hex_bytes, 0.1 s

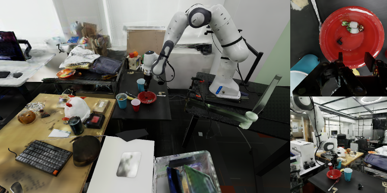R 17 792 1044, -4 100 1, -28 -1 -96, 43. Camera 926, 0 64 76, 100 0 0

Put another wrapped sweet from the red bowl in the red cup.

81981D84F80381581B7D9
